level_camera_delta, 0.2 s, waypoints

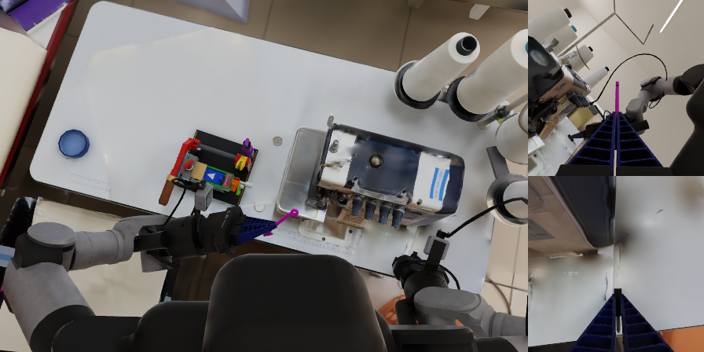R 366 1123 6, 18 86 48, 94 -1 -34, 9. L 16 909 69, 90 -40 14, -22 -73 -65, 5. Camera 1159, 0 98 18, 100 0 0

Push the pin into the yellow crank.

R500500500500500500491 L495497506483502491495
